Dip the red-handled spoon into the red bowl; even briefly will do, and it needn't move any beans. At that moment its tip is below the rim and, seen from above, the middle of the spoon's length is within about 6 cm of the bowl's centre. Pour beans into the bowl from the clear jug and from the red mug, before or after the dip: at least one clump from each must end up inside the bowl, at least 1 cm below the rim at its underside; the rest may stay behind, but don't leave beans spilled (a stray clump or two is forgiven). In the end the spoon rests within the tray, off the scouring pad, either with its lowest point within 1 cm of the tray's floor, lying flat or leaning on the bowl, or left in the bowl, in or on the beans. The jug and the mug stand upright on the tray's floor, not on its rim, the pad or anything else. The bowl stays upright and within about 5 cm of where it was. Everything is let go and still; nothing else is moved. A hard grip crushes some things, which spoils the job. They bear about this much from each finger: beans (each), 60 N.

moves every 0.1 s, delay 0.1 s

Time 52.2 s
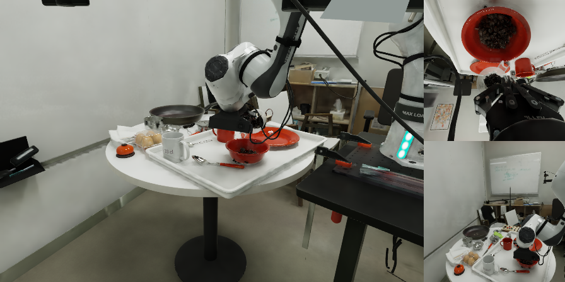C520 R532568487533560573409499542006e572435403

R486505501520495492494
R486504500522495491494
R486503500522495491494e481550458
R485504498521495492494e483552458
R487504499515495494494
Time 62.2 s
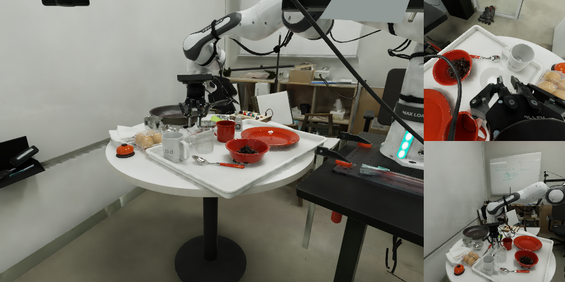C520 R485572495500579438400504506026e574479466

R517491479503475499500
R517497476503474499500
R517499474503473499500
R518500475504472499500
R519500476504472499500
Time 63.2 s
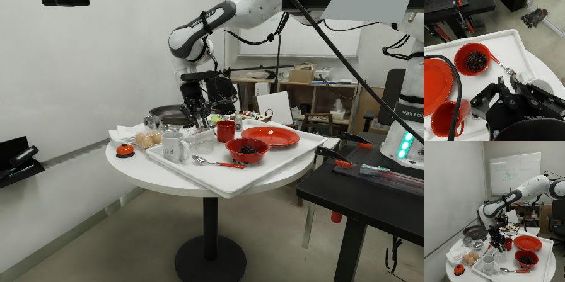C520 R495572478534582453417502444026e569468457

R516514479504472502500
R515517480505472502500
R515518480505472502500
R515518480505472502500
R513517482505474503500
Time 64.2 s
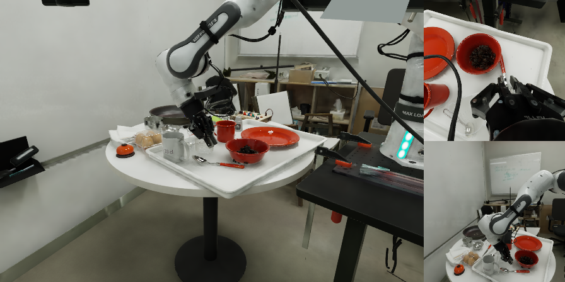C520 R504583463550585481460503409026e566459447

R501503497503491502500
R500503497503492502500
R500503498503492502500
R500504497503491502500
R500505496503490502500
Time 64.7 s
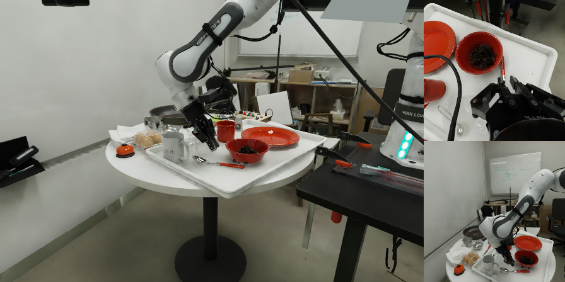C520 R505585461551585486468503405026e566457445

R499504498503492502500
R497502500503495502500
R496500502503497502500
R496499503503497502500
R496499504503498502500
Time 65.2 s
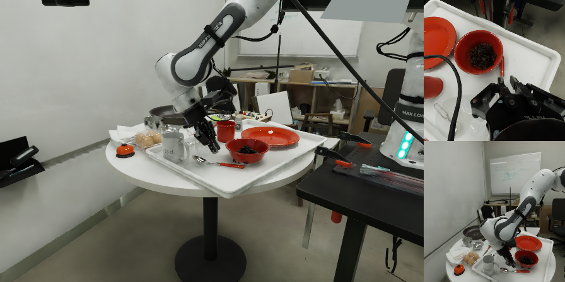C520 R506586460551585489473503404026e566456444

R496499503503498502500
R496499502502498501500
R497499501
hold
hold
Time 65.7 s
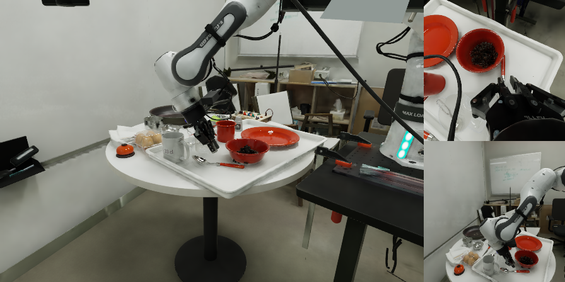C520 R505585460550586491475505403026e566456444

hold
hold
hold
hold
hold
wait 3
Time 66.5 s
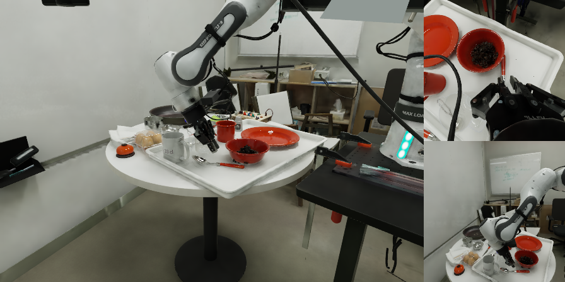C520 R505585461550586492475505403026e566456444

hold
R506513499
R513525497500502500500
R518535496
R522541495
R518534495
R513524496
R507513497500501500495
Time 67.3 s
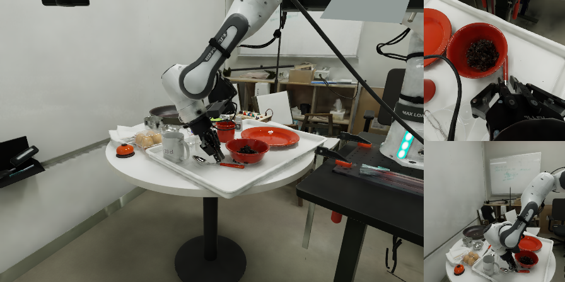C520 R511597460550586491474505403026e565458444

R503506498500501501495
R502503499
R502502499
R503502499
R503502499
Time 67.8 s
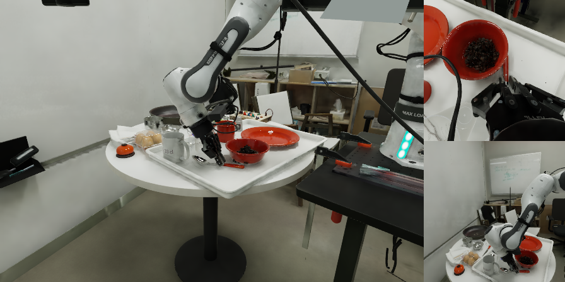C520 R511598460550586491474505403021e565459444

R503501499
R503501499
hold
R500499498
R499498498500500500479
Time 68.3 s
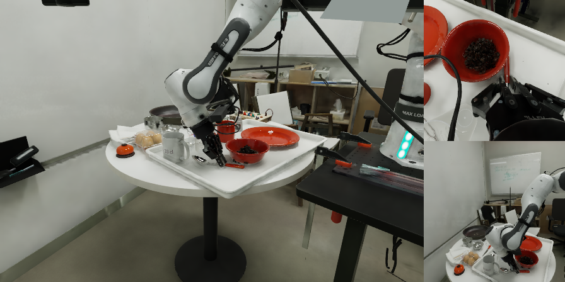C520 R512599460549586491474505404020e565459445

R499498498500500500479
R500498499500500500482
R500498499500500500487
R501498500500500500487
R501498500500500500487
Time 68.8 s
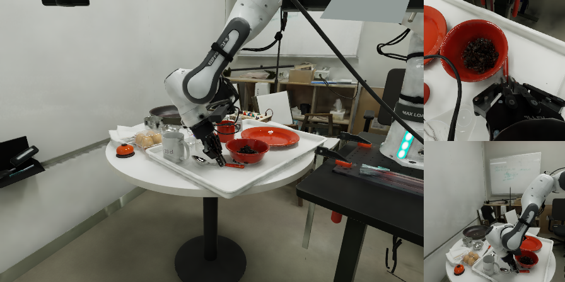C520 R512598459549586491474505404013e565459445

R501499500
hold
hold
hold
R498489497500507500490
R497477493500514500490
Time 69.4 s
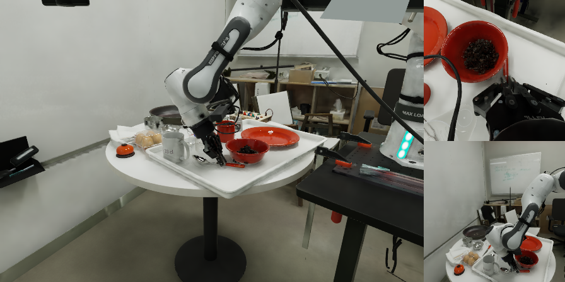C520 R512598459549586491473505404013e566457445

R499459491499519500490
R503443489498521499490
R506452490498515498490
R507467492498509498490
R507484491498505498490
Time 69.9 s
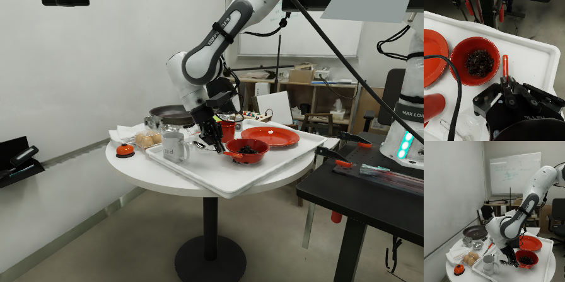C520 R511584459545588483455506411013e570450446

R507495490497503498490
R505500491497502498490
R502500493497502498490
R500498496
R499498498
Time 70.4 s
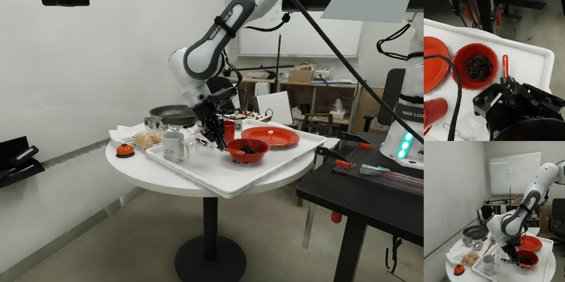C520 R513583456546587481453505412013e571447445

R498498500
R498499501
R497499502
R498500502
R498501501
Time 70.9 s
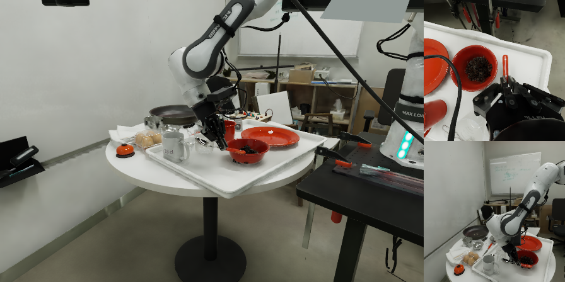C520 R513582456546586480452505412013e571447445

R499502501
R499503500
R500503500
R500503500
R500503500
R499502501
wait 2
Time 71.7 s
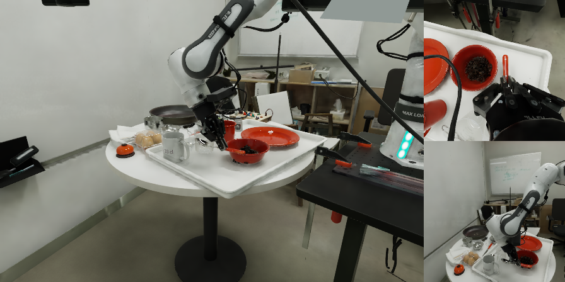C520 R512583456547586480452505412013e571448445

hold
hold
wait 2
R512495503499500497490
R524490505496500494490
R536486507494500491490
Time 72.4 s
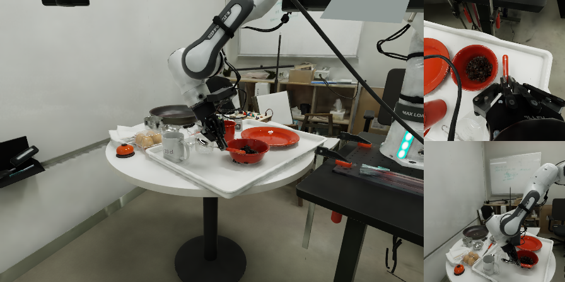C520 R515582457549585479453505412013e571448446

R543483509492501490490
R545481509492501491490
R547481510492502490490
R550480508492502490490
R552481507491501489490
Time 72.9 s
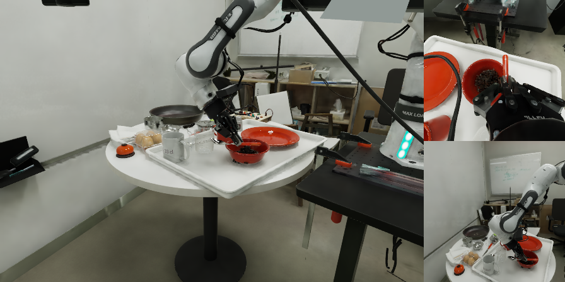C520 R531578462561573470453503412013e573448450

R539484503494501493490
R540488504493501492490
R542490504493501491490
R540492504493501491490
R532503505494501492490
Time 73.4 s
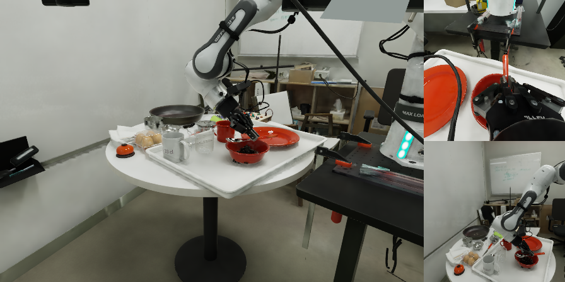C520 R544575464569563465453501412013e574448453

R524513505494501493490
R517517504496501494490
R508519504497500496490
R502517505
R498514505
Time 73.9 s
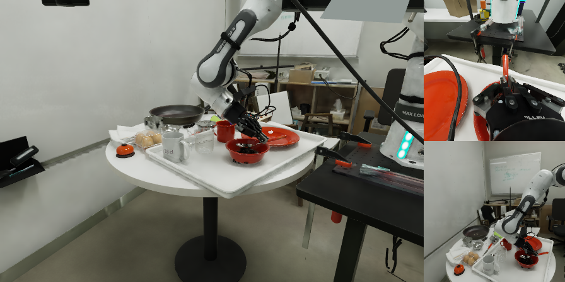C520 R550580465572557461452499412013e574453455

R498512506
R498510506
R500507505
R500508505502500502490
R500510505503500503490
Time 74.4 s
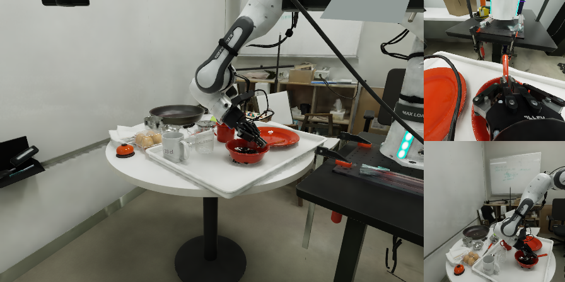C520 R549583465572556460452499412013e573456456

R500511505503500504490
R500510505503500504490
R502509504503500503490
R502508503503499503490
R502508503502499503490
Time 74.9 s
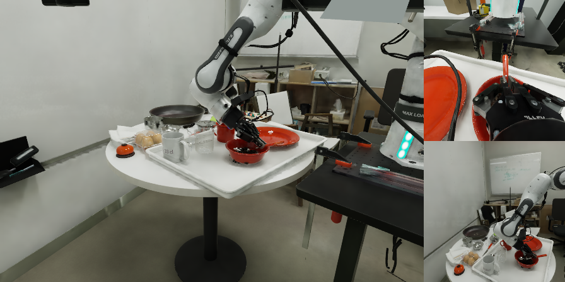C520 R548584466572558460452499412013e573457456

R502508503502499503490
R502507503502499503490
R502506502502500503490
R503502500
R502499499
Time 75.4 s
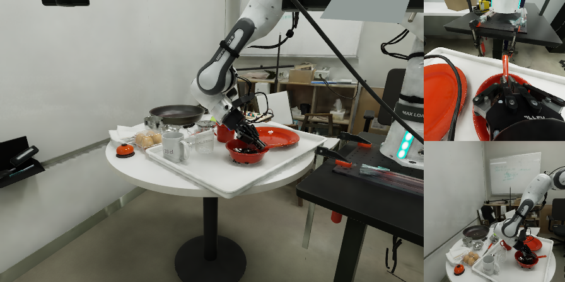C520 R548586467570560462453500412013e573456457

R501497498
R501497499
R501497499
R501497499
R501498499
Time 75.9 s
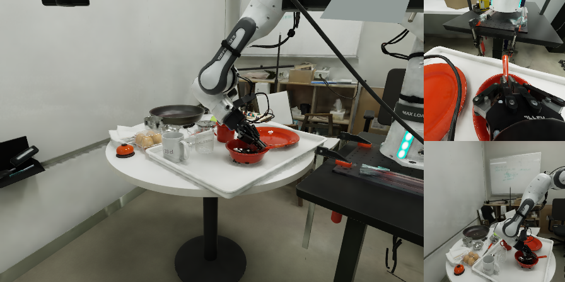C520 R549586467570561462453499412013e574456457

R500498500
R499498500
R499498501
hold
hold
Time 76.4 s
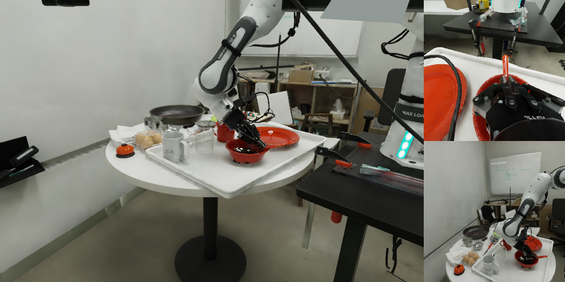C520 R549586466570561462452499412013e574455457

hold
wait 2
R500500500500500499517
R500500500500500499517
R500500500500499499517
R500500500500499499509
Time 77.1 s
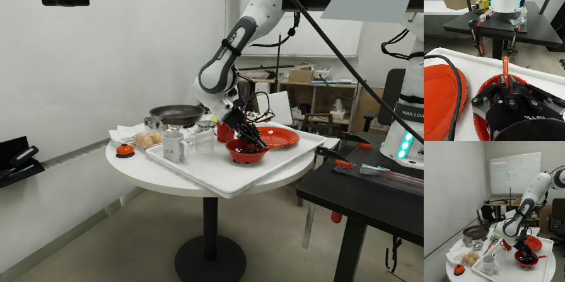C520 R549586467570561462452500412030e574455457

hold
hold
hold
hold
hold
hold
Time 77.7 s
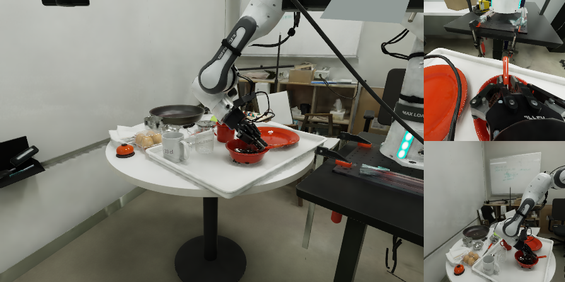C520 R549585466570560462453500412030e574455457

hold
R495492502500500501500
R491484505
R486473508502500505500
R482464510504500508500
R479457511507500513540
R479453510509500517540
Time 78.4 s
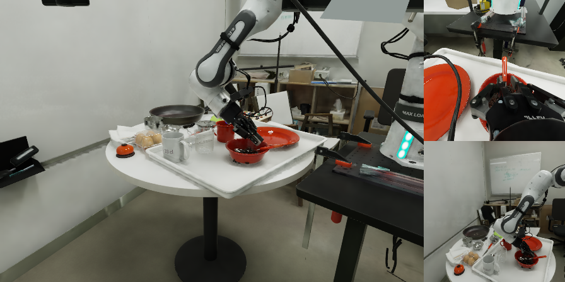C520 R543578470567565465453501412033e576450455

R481454509511501522540
R484456508512501524540
R487457507512501525539
R488458506512501526530
R489460506511501526521
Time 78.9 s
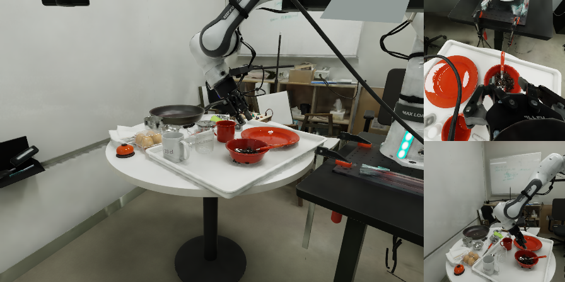C520 R532562475548584477454502411077e585433448

R490462505510501525512
R493466503509501523500
R494470502508501520500
R499481499504501515500
R503490497502500510500
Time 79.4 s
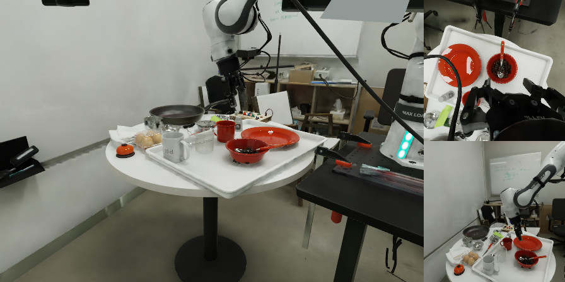C520 R526550479527596489453503412090e596420441

R504497497500500507500
R504500498499500505500
R503501498498500505500
R502500499498500505500
R502499499499500504500
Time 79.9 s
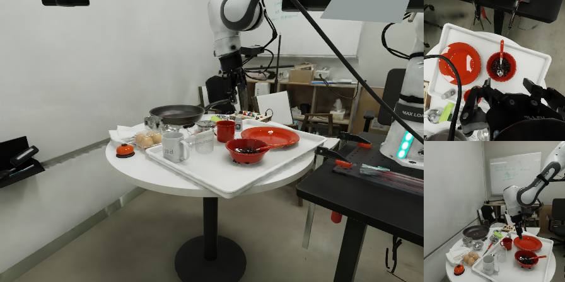C520 R527549478524597489452501412090e599417439

R502498499
R501498499
R500498498
hold
hold
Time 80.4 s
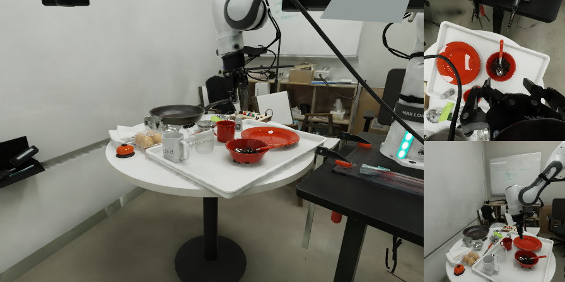C520 R528549478521597489452500412090e601416438

hold
R499502501
R499502501
R499502501
R499502501
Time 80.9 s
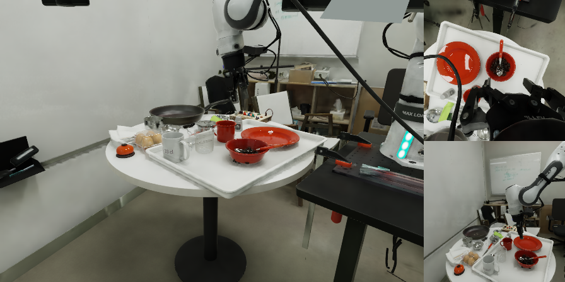C520 R528549478521597489452500412090e601416438

R499502501
R499502501
R499501501
R499501501
R499501501
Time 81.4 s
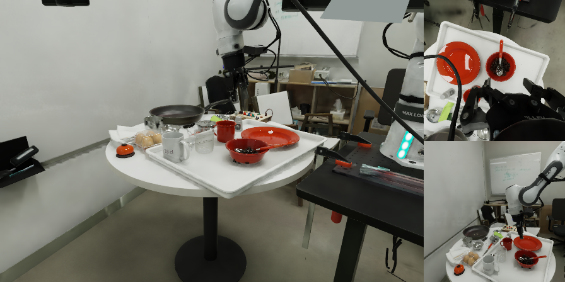C520 R528549478521597489452500412090e601416438

R499501501
hold
hold
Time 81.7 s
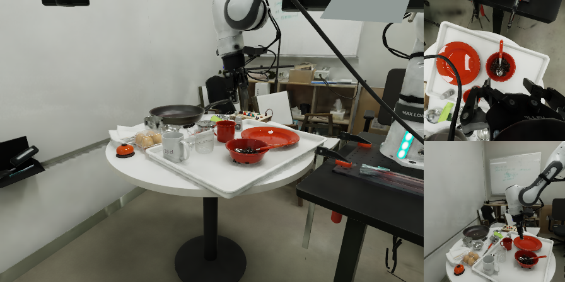C520 R528549477521597488452500412090e601416438

done
